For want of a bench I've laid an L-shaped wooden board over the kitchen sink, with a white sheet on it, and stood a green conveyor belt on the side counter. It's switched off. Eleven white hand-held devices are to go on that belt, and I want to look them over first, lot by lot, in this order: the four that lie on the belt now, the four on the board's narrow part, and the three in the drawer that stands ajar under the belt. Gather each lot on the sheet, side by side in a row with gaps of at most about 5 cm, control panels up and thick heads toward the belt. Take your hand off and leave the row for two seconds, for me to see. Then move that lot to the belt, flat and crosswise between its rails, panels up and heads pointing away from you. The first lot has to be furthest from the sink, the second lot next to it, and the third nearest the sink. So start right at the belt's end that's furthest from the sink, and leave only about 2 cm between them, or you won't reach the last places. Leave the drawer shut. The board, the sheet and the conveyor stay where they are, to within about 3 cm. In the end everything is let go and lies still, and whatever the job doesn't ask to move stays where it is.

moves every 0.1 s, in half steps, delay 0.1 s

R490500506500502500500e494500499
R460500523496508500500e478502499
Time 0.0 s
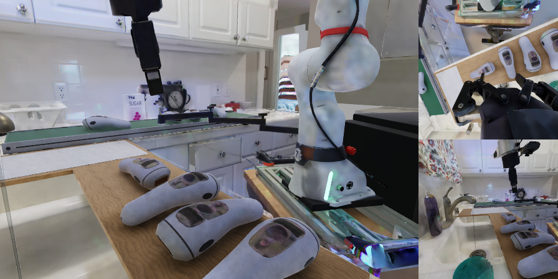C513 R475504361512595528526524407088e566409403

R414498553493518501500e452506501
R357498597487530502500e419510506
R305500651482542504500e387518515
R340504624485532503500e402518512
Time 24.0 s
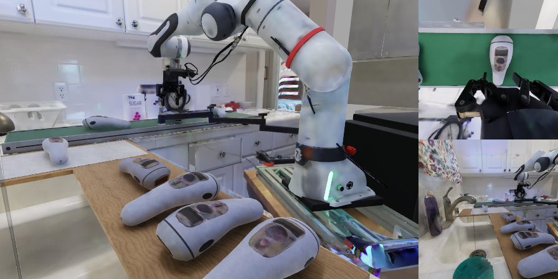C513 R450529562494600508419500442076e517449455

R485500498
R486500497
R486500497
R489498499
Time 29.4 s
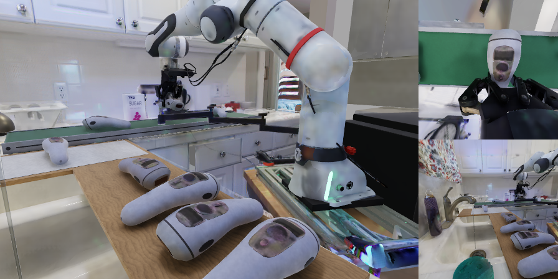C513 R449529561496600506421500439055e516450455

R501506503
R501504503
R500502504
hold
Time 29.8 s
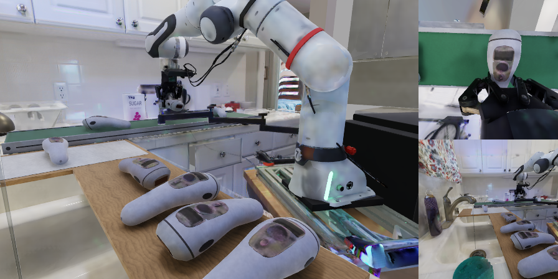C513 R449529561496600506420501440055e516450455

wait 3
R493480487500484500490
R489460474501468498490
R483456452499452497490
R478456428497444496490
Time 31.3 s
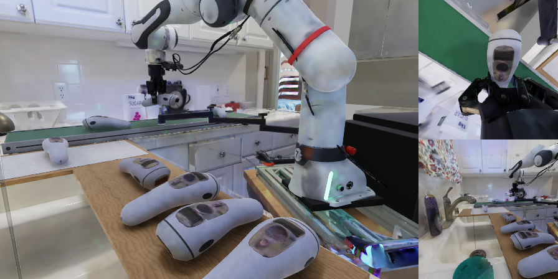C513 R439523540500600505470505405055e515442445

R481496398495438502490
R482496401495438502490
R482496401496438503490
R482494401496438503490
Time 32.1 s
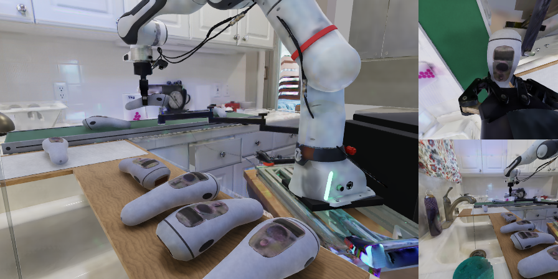C513 R429523515501600502530501404055e518435436

R483496402496438503490
R483496402496438503490
R483494402496438503490
R482494404495438504490
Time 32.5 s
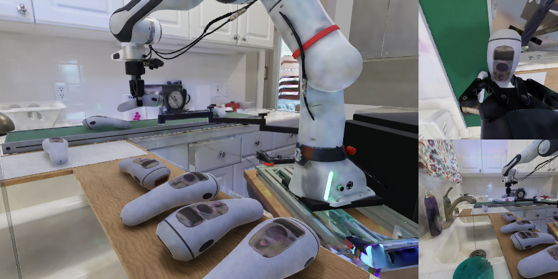C513 R425523505502600501552500415055e518433433

R482494404495436504490
R482494404494436503490
R484494404495436504490
R484494404496438503490
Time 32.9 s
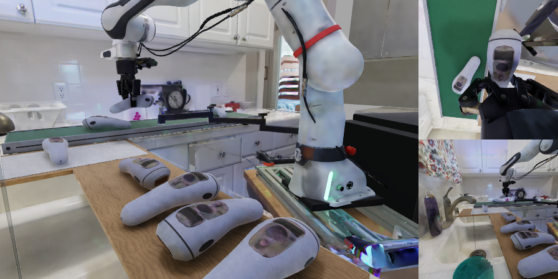C513 R421523493502600499574498433055e519432430

R484494404496438503490
R484494404495438502490
R485494403494438503490
R487494404494436503490
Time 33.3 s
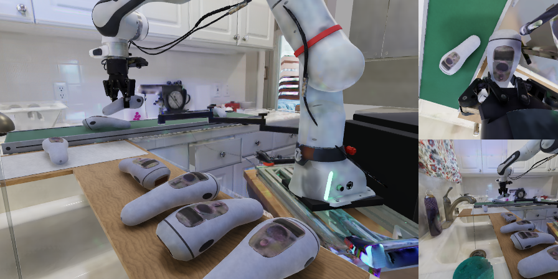C513 R415523480502600498591497459055e518431427

R487492404495436502490
R489490405495436502490
R487490404495438502490
R487490404493438501490
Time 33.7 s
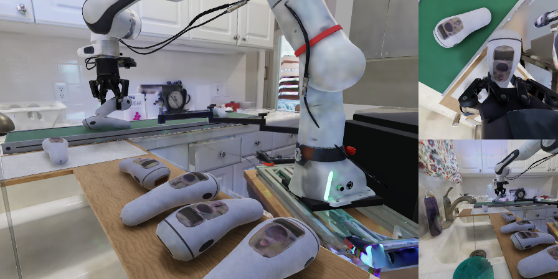C513 R411523468502600497599497487055e518431425

R486488405493438501490
R485488407493438501490
R483492411495436502490
R483498411495436502490
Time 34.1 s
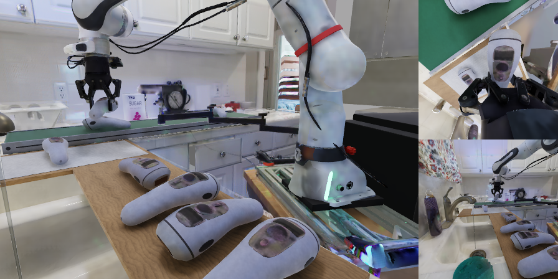C513 R408523457503600495599498511055e517431423

R484518418495436502490
R485534423493438501490
R489558441493438501490
R492576457495438502490
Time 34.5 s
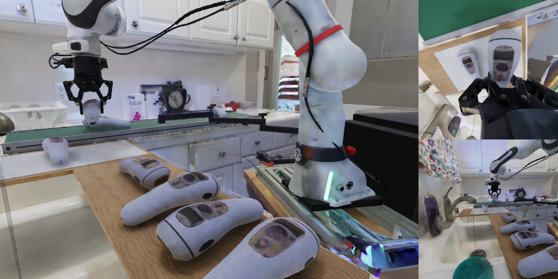C513 R405526446504600493591499542055e516432422

R492588473495454504490
R494588481495470504490
R499580486495482504490
R503564486495488504490
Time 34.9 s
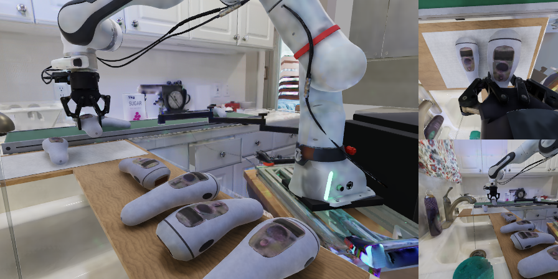C513 R404539444506600493583499556055e512436422

R502546485497492505490
R503534481497492505490
R504526480495492504490
R504524480495492504490
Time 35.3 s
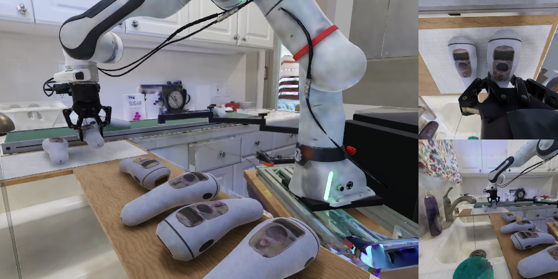C513 R405545444506600494582499557055e510438422

R503522481495494504490
R503522481495494504490
R503522481495494504490
R502522480495494504490
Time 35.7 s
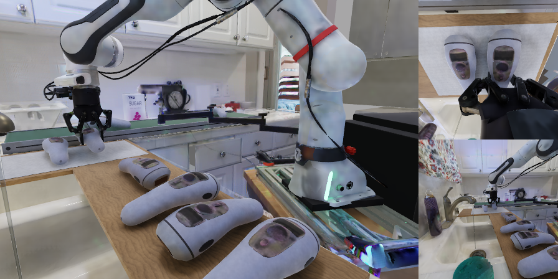C513 R405548444506600494582498557055e510439422

R502518480495494504490
R502514480495494504490
R502508480495494504490
R502504480495494504490
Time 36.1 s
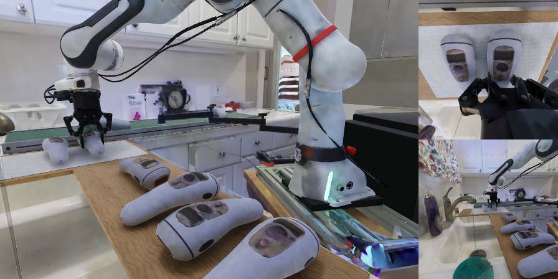C513 R405550444507600494582498557055e509440422

R502502480495494504490
R502502480495494504521
R503502481495494504521
R507498488496496503521
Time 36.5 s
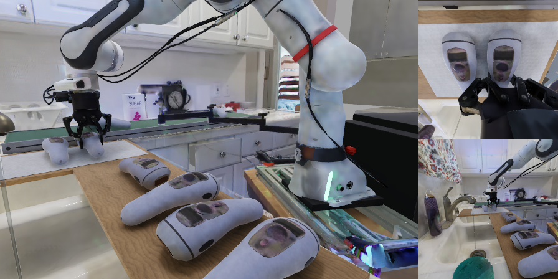C513 R404551443505600493581500558063e509440423

R508496493496498503514
R509496496
R509498496
R506500497
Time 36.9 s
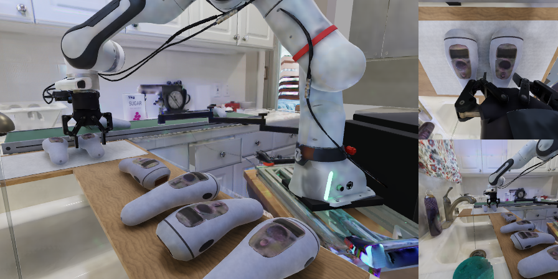C513 R404551442504600492581501559076e510439423

R504500497
hold
hold
hold
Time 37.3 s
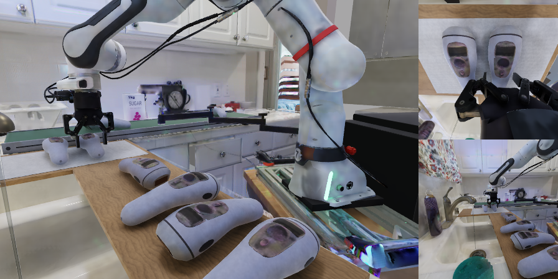C513 R405550442504600492581502559076e511438423

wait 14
R497488501
R496474503
R495436518501502498500
R497402535501504498500
R501404548501520498500
R505420557500536500500
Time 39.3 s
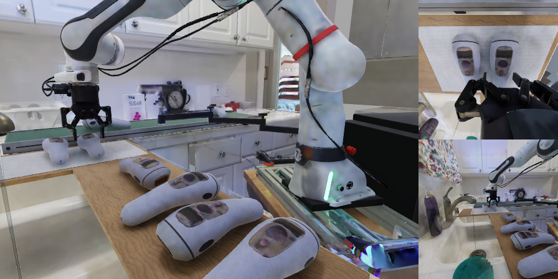C513 R403543444502600492581503558076e511437423

R507448561500548500500
R508472559498554499500
R507484558498556499500
R505488557497556501500
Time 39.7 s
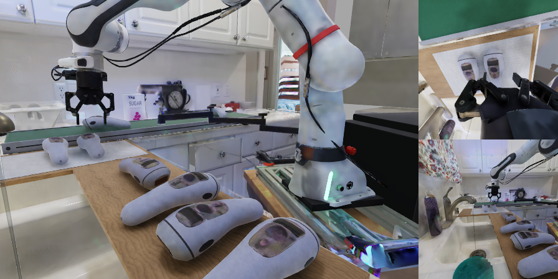C513 R402535453498600492591505540076e514435425

R499490559496558503500
R494490561495558504500
R492492564495558504500
R489492565495558504500
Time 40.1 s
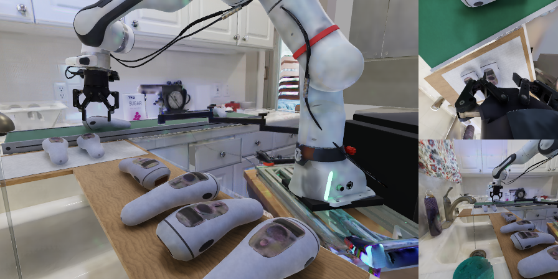C513 R402533463494599491599507511076e514435427

R489494565495558504500
R485498565495558504500
R485500565495556504500
R482502566494556503500
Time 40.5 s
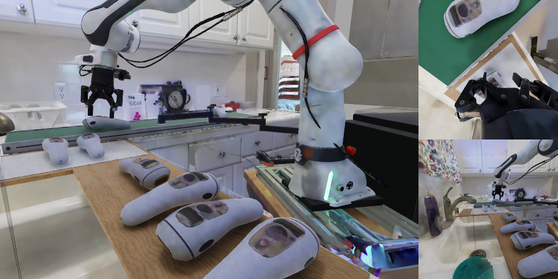C513 R402531471489599491599510486076e515435429

R481504567493556505500
R480504569493558505500
R480504569491558504500
R480502569491556504500
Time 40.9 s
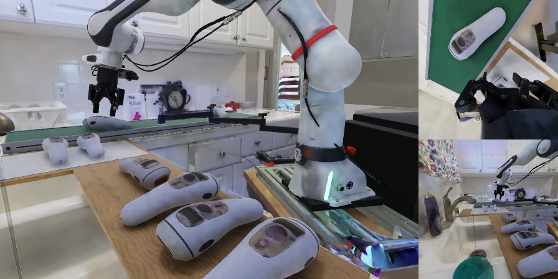C513 R400530482483598491589512457076e514437432

R480502569491556504500
R480502569491556504500
R480502569489556503500
R480502569488556505500
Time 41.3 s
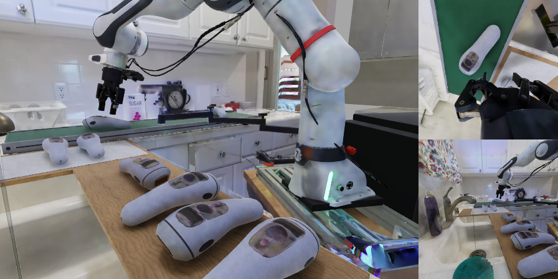C513 R399529491478597491574511434076e513439435

R480502569486556504500
R479502571486556504500
R483504552490540501500
R483506548490536501500
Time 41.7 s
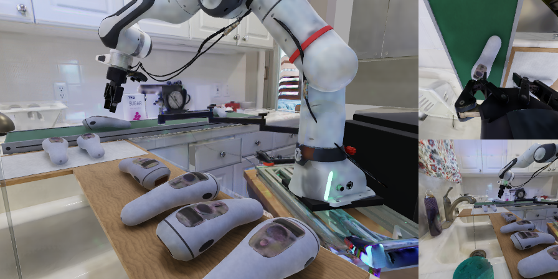C513 R398528500473596491557508418076e512442438

R484506541491534500500
R486504538491534500500
R490506531494524499500
R490506526494520499500
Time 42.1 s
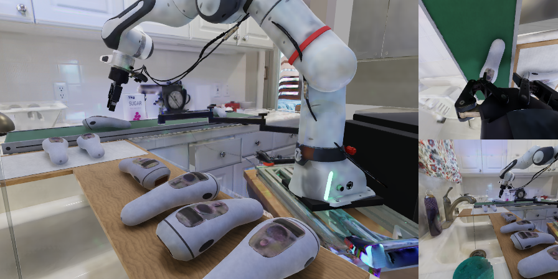C513 R396528505470595491543505410076e511444440

R492506523494518499500
R492506523492520498500
R494506524492520498500
R495506525492518498500
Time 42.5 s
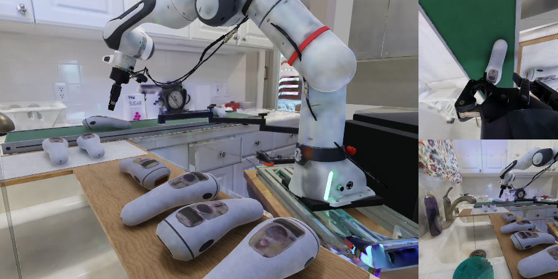C513 R395527509467594491534503406076e511446442

R496506523492518498500
R498506517493514496500
R499506511496510495500
R498506504496506495500
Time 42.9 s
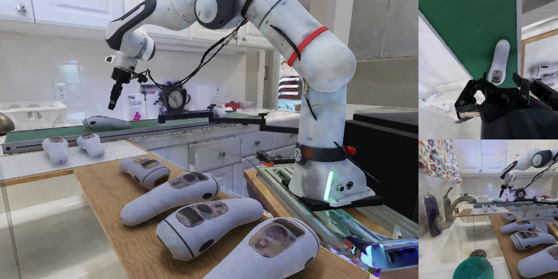C513 R395527512466594492528502404076e510447443

R498508499496504495500
R500508500497502496500
R500508500
R502506501
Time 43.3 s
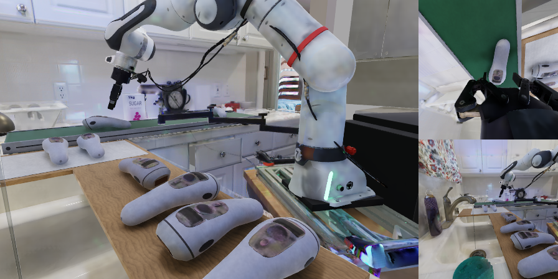C513 R395528512466594491527501404076e510448443

R501504503
hold
hold
hold
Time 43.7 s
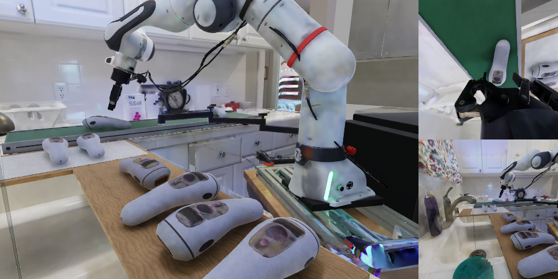C513 R395528512467594491526500404076e510449444

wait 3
R506514494500504500500
R509528487500506500500
R507542488500508500500
R501552487500508500500
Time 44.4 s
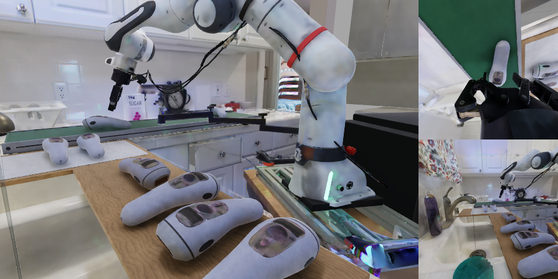C513 R396530512468594491525499403076e509449444

R493554487502506501500
R488556489
R484556491
R483558493
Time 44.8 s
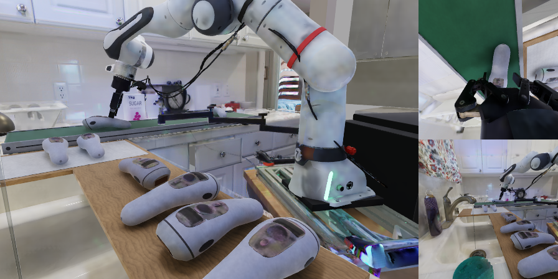C513 R396537511469595491523498403076e508451443

R485548494
R485538494502502505500
R486522497503500506500
R486508497503500506500
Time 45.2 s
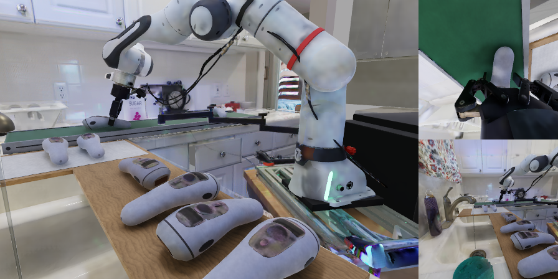C513 R395545510469595491522498403076e506454444

R488500498503500506500
R489498496502500505500
R490498497502500505460
R490498497502500505460
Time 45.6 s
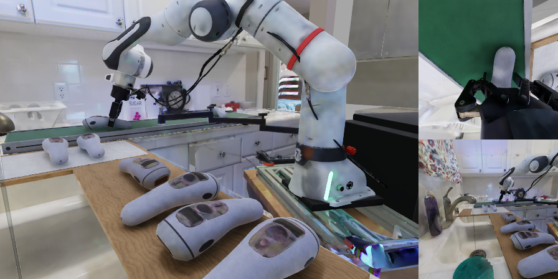C513 R394545510469595491522498402074e506455444

R493500496503500504460
R496502495501498503460
R501502498502498501460
R501502498502498501460
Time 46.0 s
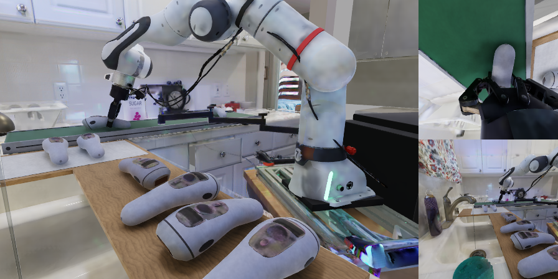C513 R393545510468594492522499402053e506455443

R501502498502498501460
hold
R502502496
R502502496
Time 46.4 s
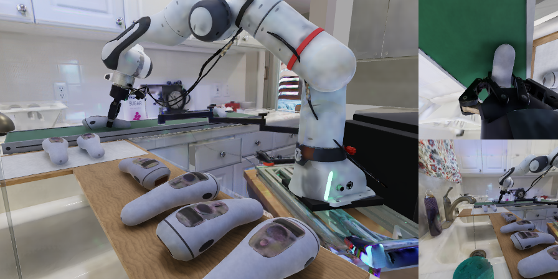C513 R393545510467594492522500402053e506455443

R504502497
R506488497
R508474498
R514432487498502499490
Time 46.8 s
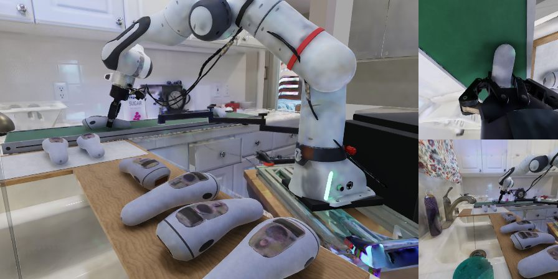C513 R393545510467594493522501403053e507453443

R520390477
R521394479
R524412481
R527446488497506494490
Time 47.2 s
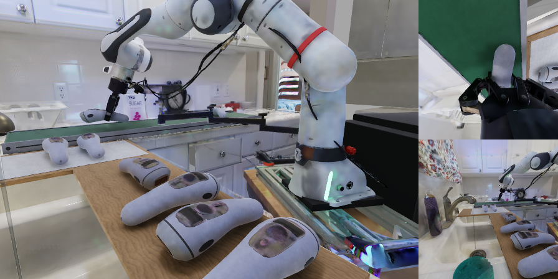C513 R392534508464593493523502403053e508450441

R528474495498506492490
R526486498498506492490
R522486501498504492490
R516482500498504495490
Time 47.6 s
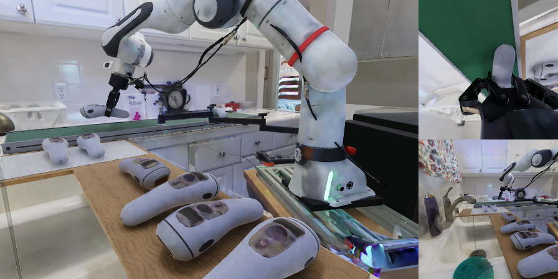C513 R394533507465593493522501402053e509447440

R512480500
R505484498
R502494496
hold
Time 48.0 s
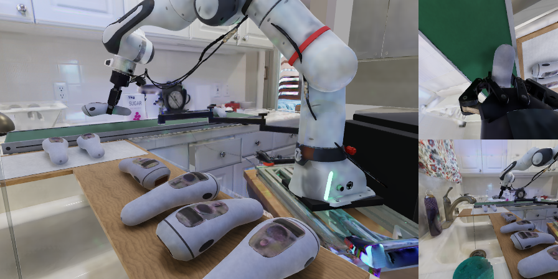C513 R395530507467594493521500402053e510445440

R498506499
R497506501
R496504503
R495502504
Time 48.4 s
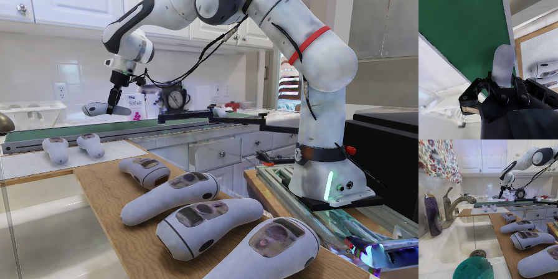C513 R396531507467594493521499402053e510445439

R495502504
R495502504
R495502504
R495502504
R491488479500510500490
R487474454502520501490
R481472428502526501490
R482472408502530501490
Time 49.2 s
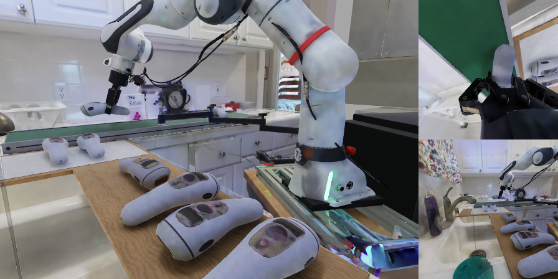C513 R393529503467594495514500401053e510444436

R486480401502532501490
R491488404500532500490
R496492409500534500490
R495496413500534500490
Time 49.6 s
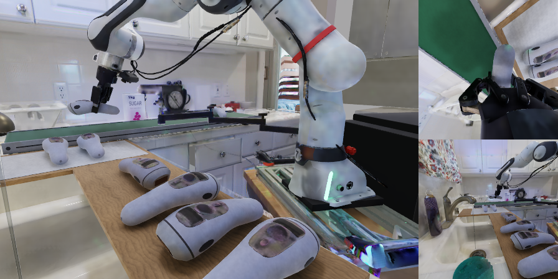C513 R389528490466594500501500400053e510440428

R496494416502534501490
R494494415502534501490
R493494414502532501490
R491492413502532501490
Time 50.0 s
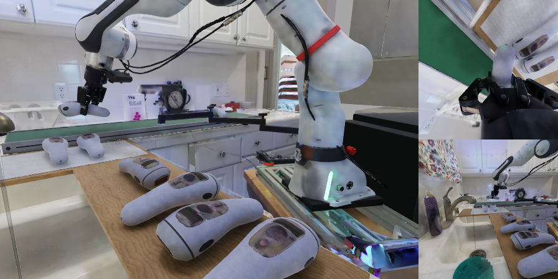C513 R386528477467594506485501401053e510438419

R490492415502532501490
R488492418502534501490
R488492418501534503490
R486494422501534503490
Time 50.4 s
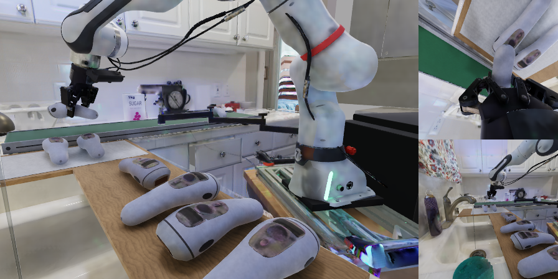C513 R383527463469594511470502405053e510437411

R483496422502532501490
R481498423502532501490
R481502423503532499490
R478504424504534497490
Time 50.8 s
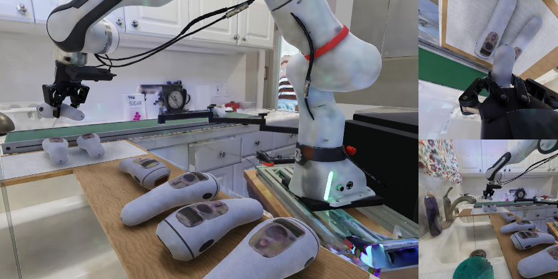C513 R381526449470594516455500411053e511437403

R474504422504534497490
R469502424504534497490
R466502424505532498490
R466502424506532497490
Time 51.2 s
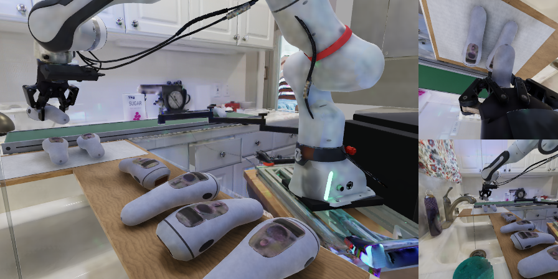C513 R379526435473594520441500419053e510440396

R465508426506532497490
R464512425506534497490
R462530433506534497490
R460544439506532497490
